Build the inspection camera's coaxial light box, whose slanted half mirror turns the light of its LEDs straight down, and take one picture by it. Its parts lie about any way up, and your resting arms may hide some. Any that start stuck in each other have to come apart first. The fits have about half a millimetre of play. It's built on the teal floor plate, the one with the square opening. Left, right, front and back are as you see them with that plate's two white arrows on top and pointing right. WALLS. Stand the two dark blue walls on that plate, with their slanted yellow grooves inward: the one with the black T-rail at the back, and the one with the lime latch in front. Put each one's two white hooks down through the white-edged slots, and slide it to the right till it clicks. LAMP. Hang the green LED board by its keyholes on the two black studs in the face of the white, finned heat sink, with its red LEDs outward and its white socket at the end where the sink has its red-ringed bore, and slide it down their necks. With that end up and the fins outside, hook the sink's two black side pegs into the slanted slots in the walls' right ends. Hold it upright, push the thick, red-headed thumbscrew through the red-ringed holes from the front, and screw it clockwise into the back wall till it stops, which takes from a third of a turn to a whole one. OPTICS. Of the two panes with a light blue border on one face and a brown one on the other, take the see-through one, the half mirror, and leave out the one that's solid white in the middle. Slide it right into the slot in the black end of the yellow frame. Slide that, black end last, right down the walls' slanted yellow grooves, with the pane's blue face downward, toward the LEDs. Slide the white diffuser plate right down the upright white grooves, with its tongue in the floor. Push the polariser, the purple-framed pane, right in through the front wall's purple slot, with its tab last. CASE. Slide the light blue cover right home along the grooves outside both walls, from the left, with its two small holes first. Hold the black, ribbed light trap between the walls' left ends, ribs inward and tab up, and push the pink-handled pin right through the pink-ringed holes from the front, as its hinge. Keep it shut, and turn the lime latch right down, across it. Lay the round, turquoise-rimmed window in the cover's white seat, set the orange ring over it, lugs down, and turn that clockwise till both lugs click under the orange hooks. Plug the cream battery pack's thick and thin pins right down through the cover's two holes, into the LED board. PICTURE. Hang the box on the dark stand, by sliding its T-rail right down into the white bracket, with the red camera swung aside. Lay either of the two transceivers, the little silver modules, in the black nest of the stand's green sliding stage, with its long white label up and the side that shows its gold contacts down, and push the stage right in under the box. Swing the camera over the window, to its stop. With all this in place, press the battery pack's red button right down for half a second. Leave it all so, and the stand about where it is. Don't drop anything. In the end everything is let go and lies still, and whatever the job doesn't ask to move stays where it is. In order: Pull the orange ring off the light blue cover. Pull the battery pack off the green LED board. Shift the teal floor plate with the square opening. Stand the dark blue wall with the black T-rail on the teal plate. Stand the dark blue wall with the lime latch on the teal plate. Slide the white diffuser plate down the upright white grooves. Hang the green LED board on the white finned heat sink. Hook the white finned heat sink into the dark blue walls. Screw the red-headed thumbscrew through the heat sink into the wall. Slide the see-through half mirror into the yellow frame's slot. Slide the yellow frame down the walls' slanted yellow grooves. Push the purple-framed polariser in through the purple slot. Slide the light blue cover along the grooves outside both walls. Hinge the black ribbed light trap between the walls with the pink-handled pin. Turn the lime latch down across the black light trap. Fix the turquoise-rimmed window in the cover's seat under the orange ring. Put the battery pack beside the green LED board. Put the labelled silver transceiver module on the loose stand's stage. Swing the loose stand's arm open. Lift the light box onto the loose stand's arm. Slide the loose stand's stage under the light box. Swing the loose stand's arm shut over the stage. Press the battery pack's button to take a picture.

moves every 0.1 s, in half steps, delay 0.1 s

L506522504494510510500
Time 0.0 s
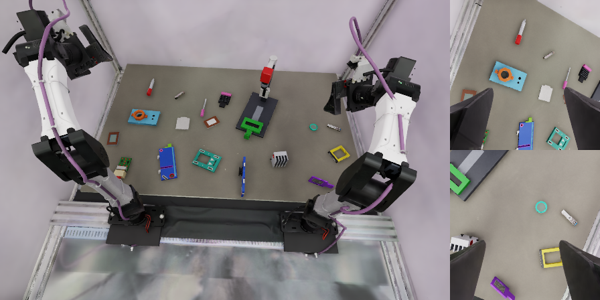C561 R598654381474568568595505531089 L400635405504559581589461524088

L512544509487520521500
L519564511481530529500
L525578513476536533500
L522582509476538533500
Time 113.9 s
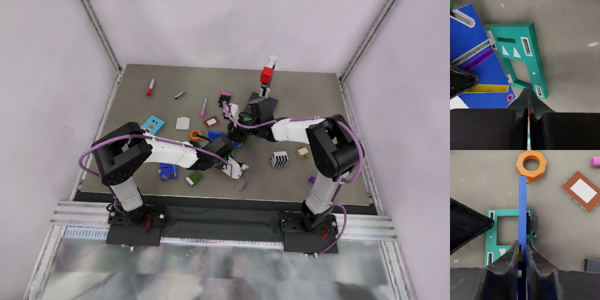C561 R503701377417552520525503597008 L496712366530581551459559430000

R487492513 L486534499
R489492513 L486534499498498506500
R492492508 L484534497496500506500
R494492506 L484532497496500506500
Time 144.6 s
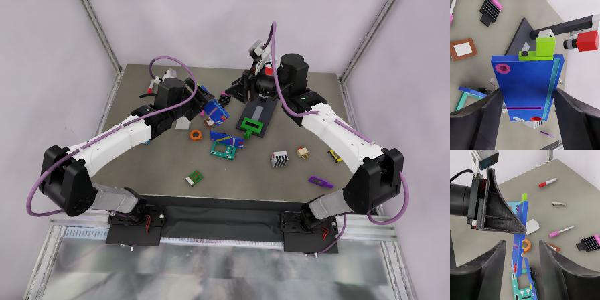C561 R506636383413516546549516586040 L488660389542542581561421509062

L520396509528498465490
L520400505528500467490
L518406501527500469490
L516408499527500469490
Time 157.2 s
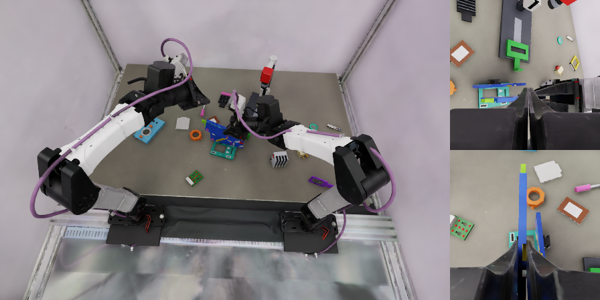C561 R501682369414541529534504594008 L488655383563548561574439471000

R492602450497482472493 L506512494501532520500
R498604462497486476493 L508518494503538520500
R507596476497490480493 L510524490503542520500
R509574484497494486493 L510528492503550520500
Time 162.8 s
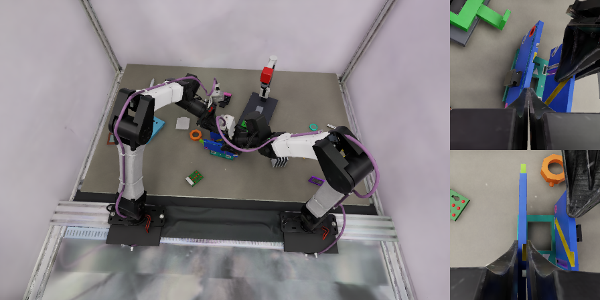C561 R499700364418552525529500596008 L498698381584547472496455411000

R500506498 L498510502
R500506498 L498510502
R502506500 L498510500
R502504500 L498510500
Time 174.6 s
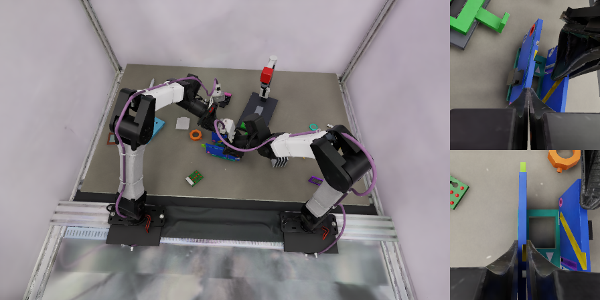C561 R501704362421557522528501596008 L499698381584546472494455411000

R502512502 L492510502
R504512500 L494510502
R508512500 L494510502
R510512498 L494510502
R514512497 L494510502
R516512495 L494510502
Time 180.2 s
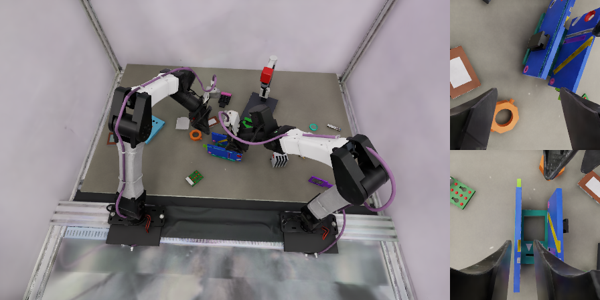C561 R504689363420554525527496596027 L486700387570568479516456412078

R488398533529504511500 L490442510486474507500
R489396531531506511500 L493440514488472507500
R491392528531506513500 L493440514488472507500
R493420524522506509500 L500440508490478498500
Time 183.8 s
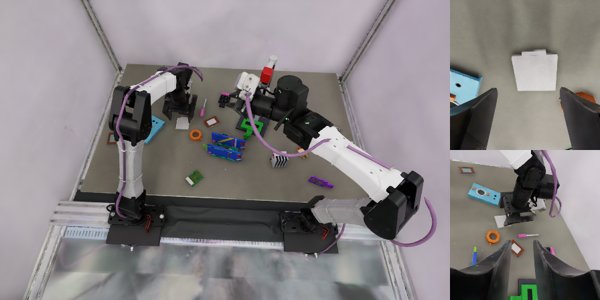C561 R504635368414516548539459583027 L454711406494598520599509490078

L521470513509490482500
L523470511507492482500
L525470511507494480500
L525468511507494480500
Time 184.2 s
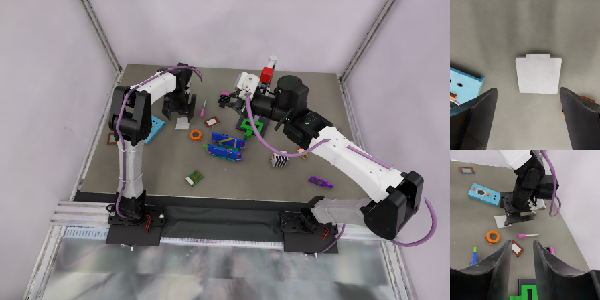C561 R504635368414516548539459583027 L453711406492597521599510492078

L525468511507496480500
L522468509507498482500
L520468507507500486500
L516468507508500490500
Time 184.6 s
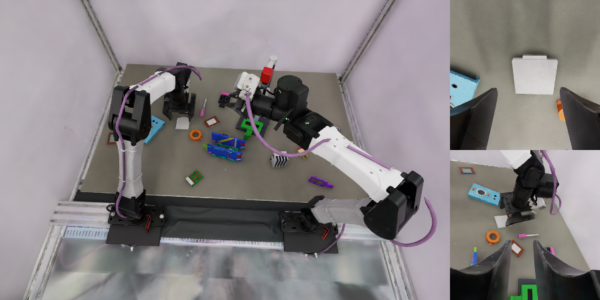C561 R504635368414516548539459583027 L455711406497598520600504495078

L510470508506500494500
L506476506506500498500
L502486504
hold
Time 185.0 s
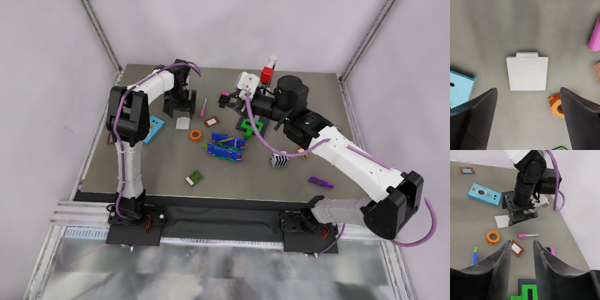C561 R504635368414516548539460583027 L456707407501597524600500496078

hold
L498504498
L498504498
L498504498
L498504498
L498504498
L498504498
L498504498
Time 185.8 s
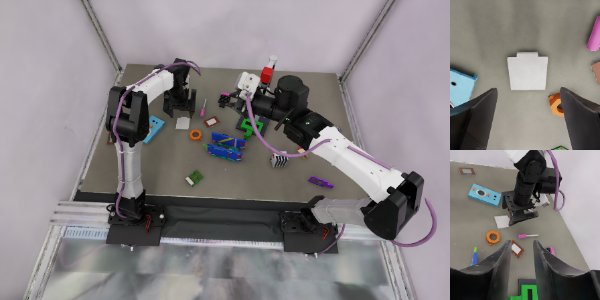C561 R504635368414515548539459583027 L456707407500597524600501496078

hold
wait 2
L500520498
L500534498500502498500
L498544498
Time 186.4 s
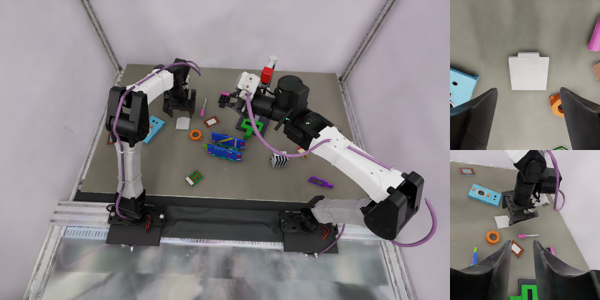C561 R504635368414515548539459583027 L456707408500597525600501496078

L498552498
L500540498
L502536504
L502538502
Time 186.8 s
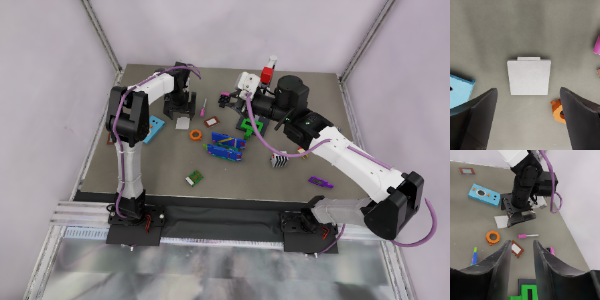C561 R504635368414515548539459583027 L456710407500597525600501496078

L500544498
L500546494
L498548494
L500548494
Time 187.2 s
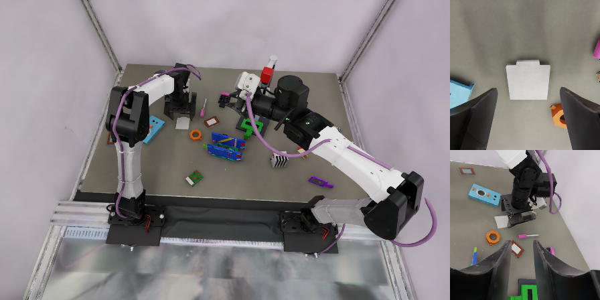C561 R504635368414515548539459583027 L456712408500596526600501496078

L500544496
L498542494
L498540492
L498540492494502500500
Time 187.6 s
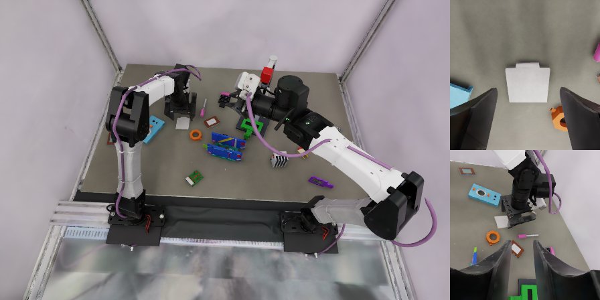C561 R504635368414515548539459583027 L456713408501596528600500496078

L498542490494502500500
L498540490494502500500
L498536490492502500500
L500524494
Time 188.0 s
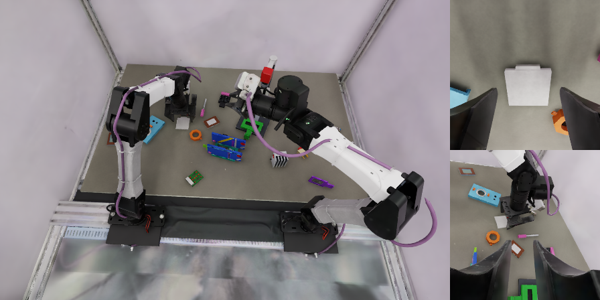C561 R504635368414515548539459583027 L456716407500597525600501496078

L500510500
hold
hold
L500502500500500500465
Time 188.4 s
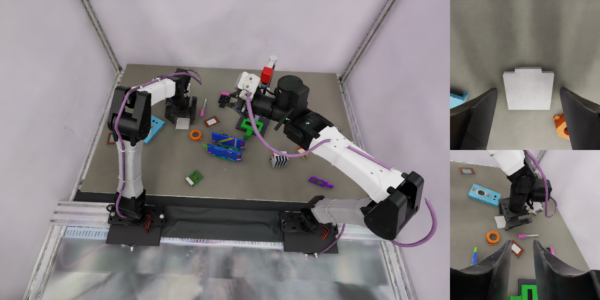C561 R504635368414515548539459583027 L456717407500597525600501495078

L500502500500500500465
L498500500500498502474
L496500498500498502487
L496500498500498502488
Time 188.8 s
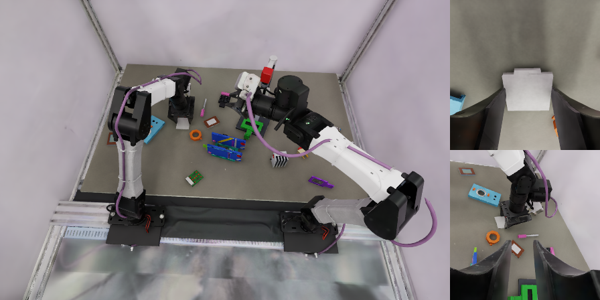C561 R504635368414515548539459583027 L457717407502597525600499495056

L496500498500498502488
L496500498
L496500498
L496500498
L496500498
L496500498
L496500498
hold
L496500498
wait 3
L496500498
hold
R479514519500500500540 L498482498
R458528536500500500540 L498464498
R450532542500500500540 L498456498
R462522534502500500516 L506438494498496494490
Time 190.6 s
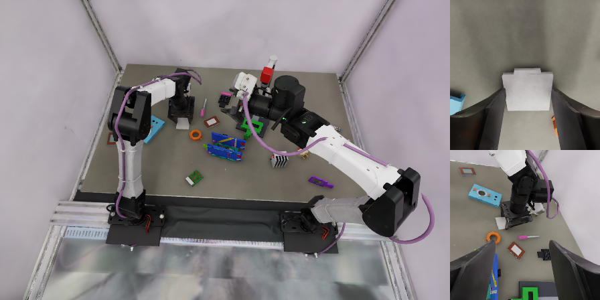C561 R500640370413518546537461584069 L456717407500597524600501496056

R483494521506502504512 L518422493495494486490
R496468510510502508500 L536406492495486472490
R496466508510502508500 L552394492494480460490
R498472506508500506500 L561390483492476450490
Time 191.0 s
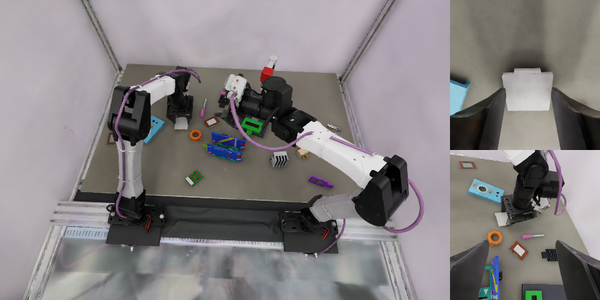C561 R498642372414519547537461584080 L457713404502598518600497502056

R498474504506500506500 L567384475489474444490
R498476504506500506500 L571378475489472442490
R500480504504500504500 L575372474487472441490
R500488502 L575372472485472441490
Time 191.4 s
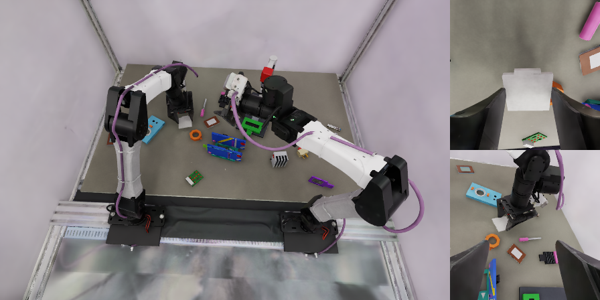C561 R498640373413516547538459583080 L462706401515598513597483515056

R500496500 L575372470483472441490
L573372467481472441490
R502506500 L570370465481472441490
R502506500 L573364467481474441490
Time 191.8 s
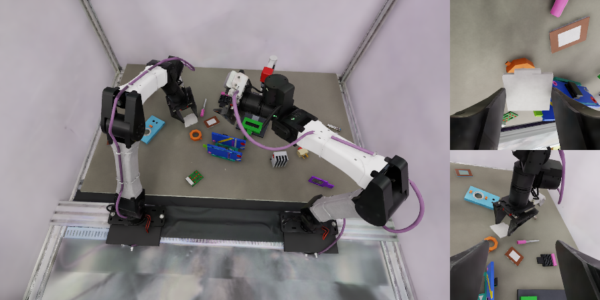C561 R498638373413515547538459583080 L469698397532595506589468532056

R502506500 L575362466479474443490
R502504500 L576362464477476443490
R502504500 L578362464475476443490
R502504500 L578360462473476443490
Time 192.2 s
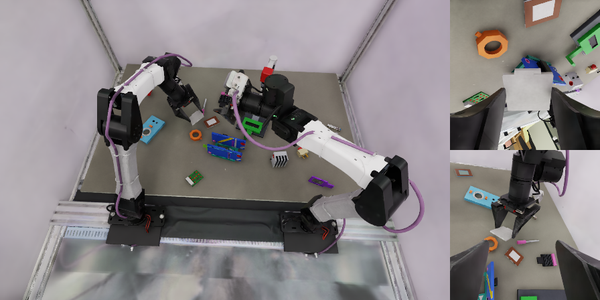C561 R498638373413515547538459583080 L475689393547588501577458549056

R502506500 L578356460471478443490
R502504500 L565372467482486451490
R502504500 L561370467480486451490
R500504500 L560366465478488451490
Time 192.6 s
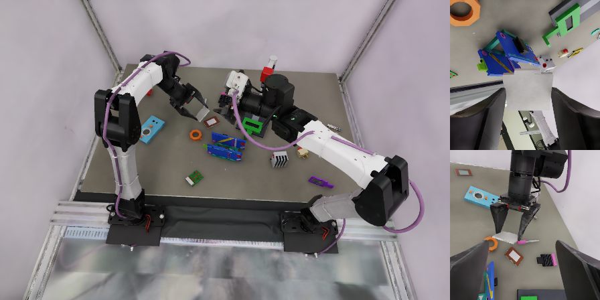C561 R498638373413515547538459583080 L481681391559581498564455563056

R500504500 L552378465482492457490
R500504500 L552376463480492457490
R500504500 L550376464482494459490
R500504500 L550374462482494459490
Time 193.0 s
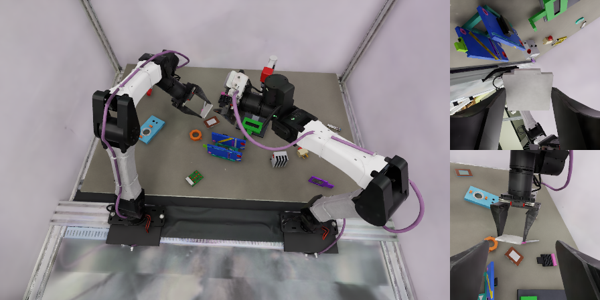C561 R498638373413515547538459583080 L485675389567574495553457573056

R500504500 L544384464486498463490
R500504500 L538388464488500465490
L534394466488502467490
L532396466490502466490
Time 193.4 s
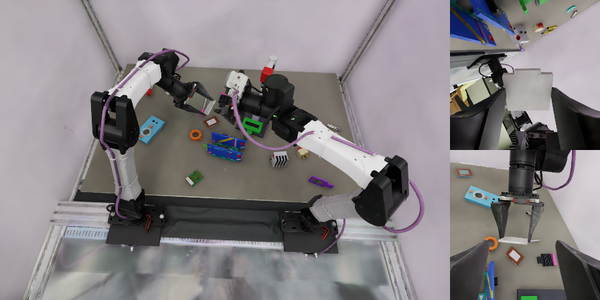C561 R498639373413515547538459583080 L488670388573568492547459578056

L533396468492502466490
L533396468492502468490
L530396467494502468490
L530398467494504468490
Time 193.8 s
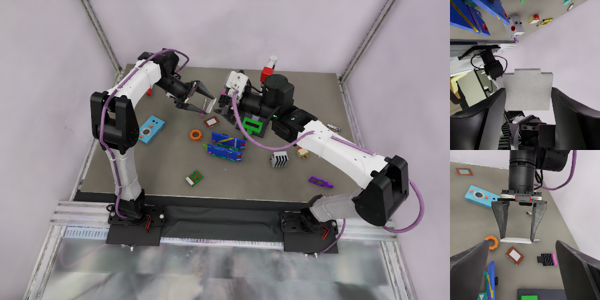C561 R498639373413515547538459583080 L489667387576565491543462582056

L529402469497504470490
L525410469499506472490
L523416471501506474490
L523418471503508476490
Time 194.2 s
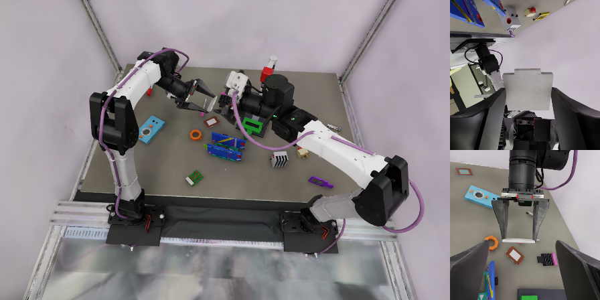C561 R498639373413515547538459583080 L490665387578562490541463583056

L521420471503508476490
L521420471503508478490
L519424475503506478490
L515438481503506482490
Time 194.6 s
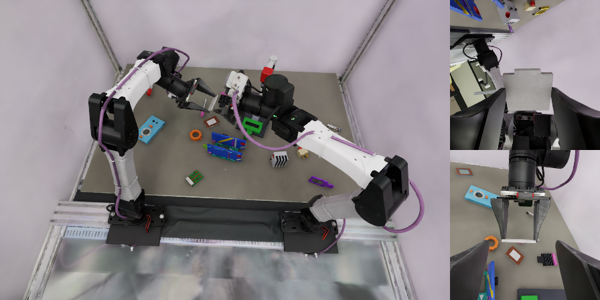C561 R498639373413515547538459583080 L492660384580559490540460582056

L510462490499504486490
L504488498496502492490
L502506502494500496490
L500512504
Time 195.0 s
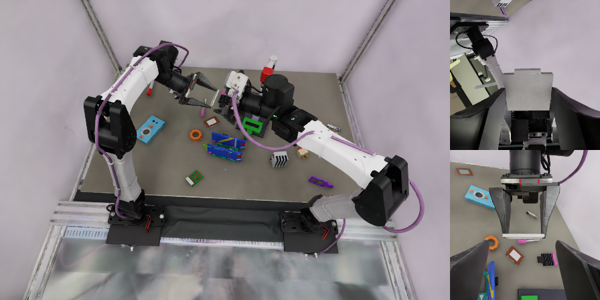C561 R498639373413515547538459583080 L493653383583554489539456581056

L500514506
L500516506
L500516506
L500516506
L500516506
L500516504
L500514504
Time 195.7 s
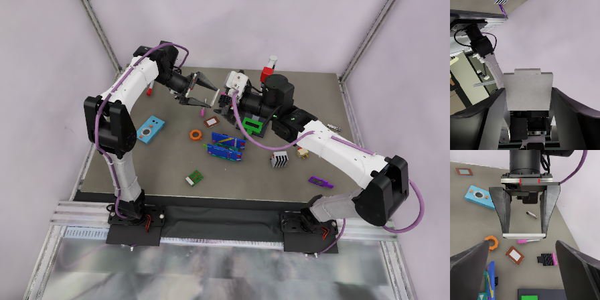C561 R498639373413515547538459583080 L493653383584554488539458582056

L500510504
L498504504
hold
hold
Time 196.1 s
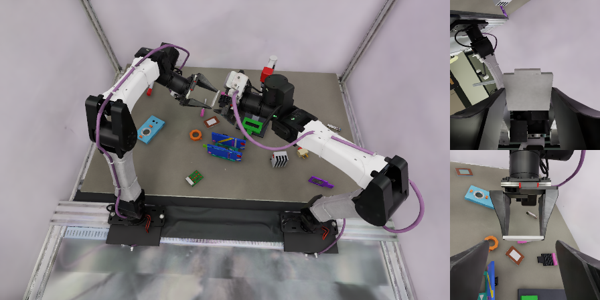C561 R498639373413515547538459583080 L493654383584554488539458582056

hold
R494506506500500502508
R488512511500500502508
R483516515500498502506
R481514517
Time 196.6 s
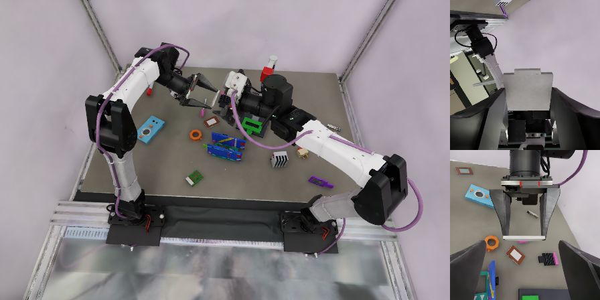C561 R497641374413517547538460584088 L493654383584554488539458582056

R487504513504498504500
R486496511506498506500
R486490509506498506500
R484492511506498506500
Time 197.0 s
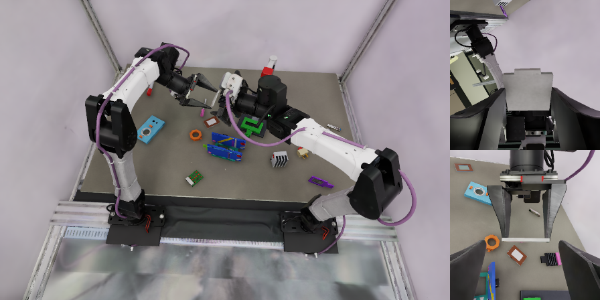C561 R495643376413517547538461584088 L493654383583554488539458582056

R482496511504498506500
R482494511504498506500
R484488509506498506500
R488482505506498506500
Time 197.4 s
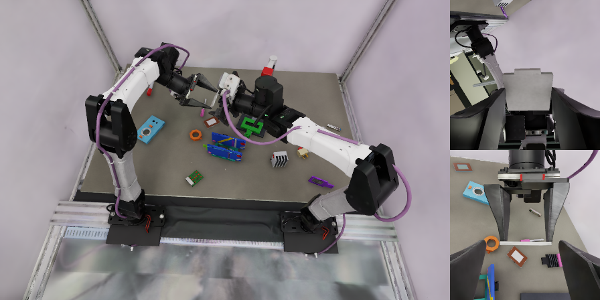C561 R494646378414518547538462584088 L493655383583554488539458582056

R490476502508498506500
R492474500508498506500
R492474500508498506500
R492476500508498506500
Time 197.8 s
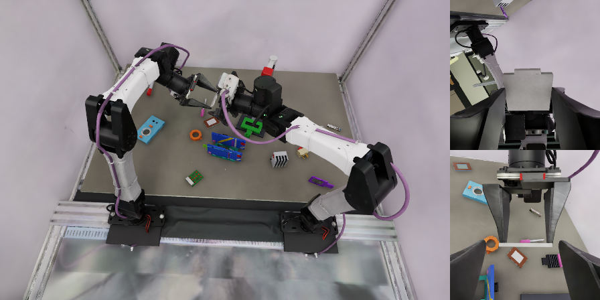C561 R493646378414518547538461584088 L493655383583554488539458582056

R492478500506498506500
R494484498504498504500
R496492496
R496500496
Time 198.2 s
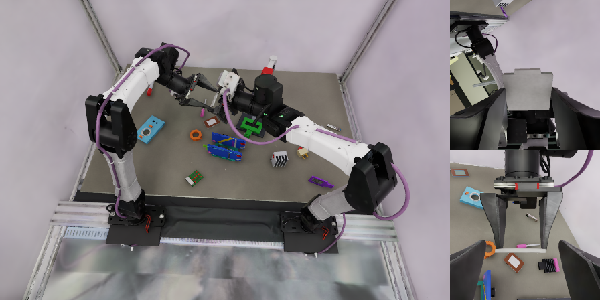C561 R493643379413514547539460583088 L493655383583554488539458582056

R498504498
R500504498
R500504498
R500504500
R500504500
R500504500
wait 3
R502502500500500500460
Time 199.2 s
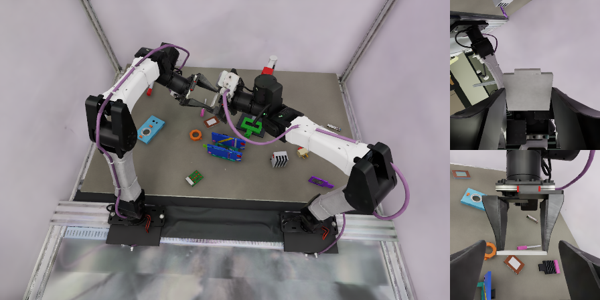C561 R492643378413514547538460583088 L493655383583554488539458582056

R502502500500502500460
R502502500500502500465
R502502502500502500488
R502502502500502500488
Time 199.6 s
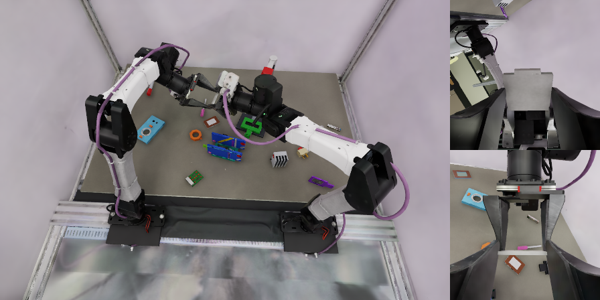C561 R492643378413514546538460584056 L493655383583554488539458582056

R502502500500502500488
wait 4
L500500500502502500514
L500500500502502500514
L500500500500502500512
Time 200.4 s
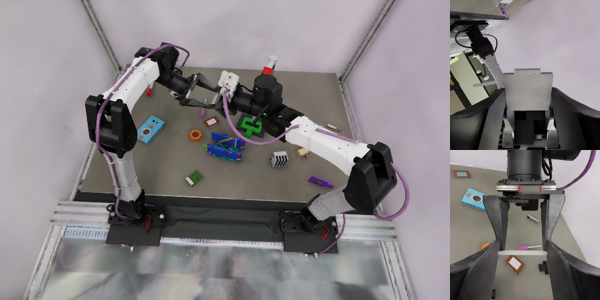C561 R492643378413514547538460583056 L493654383583554489539457581068

hold
L500506498
L502506500
L502506500
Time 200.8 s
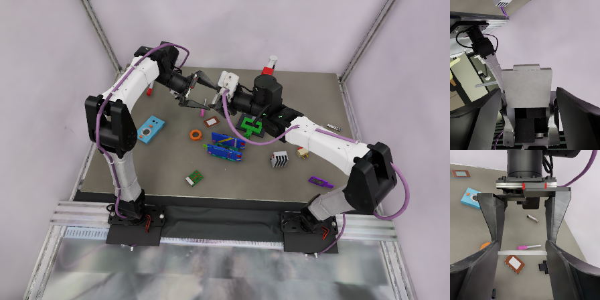C561 R492644378413514547538460583056 L493654383583554488539457581069

L490504504
L480502509
L476498511
L476496509
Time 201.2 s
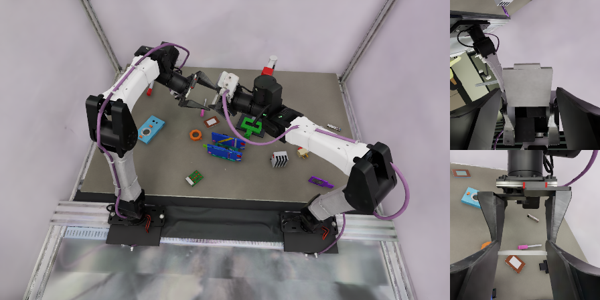C561 R492644378413515547538460583056 L492654383583555487540458581069

L476496507
L478496505
L480494507
L478494509
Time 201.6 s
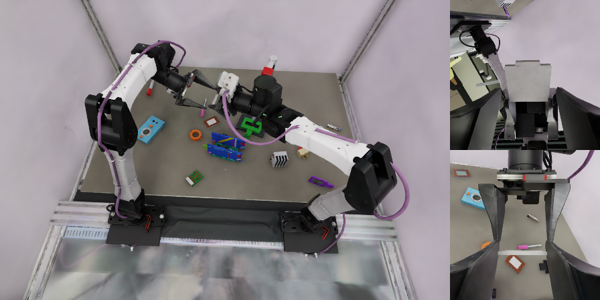C561 R492644378413515547538460583056 L489653384583555487540458581069

L476494509
L482496507
L488498503
L492498500
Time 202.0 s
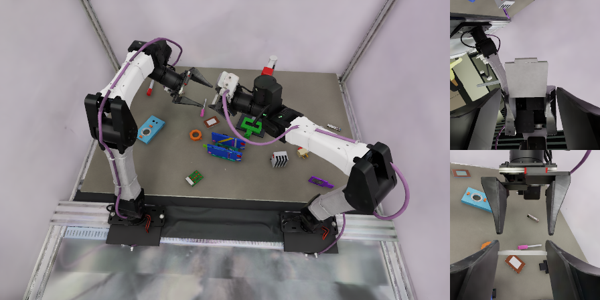C561 R492644378413514547538460583056 L487653385582555488540457581069

L494498500
L496498502
L496498502
L496498504
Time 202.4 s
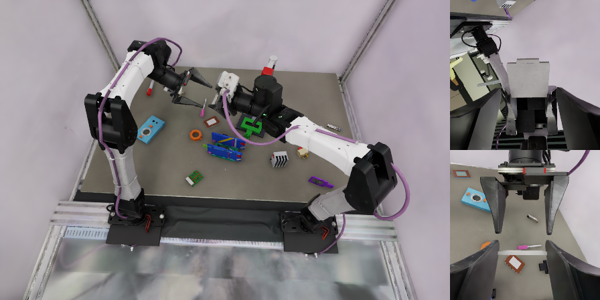C561 R492644378413514547538460583056 L487653385582555488541458581069

L496498502
hold
hold
hold
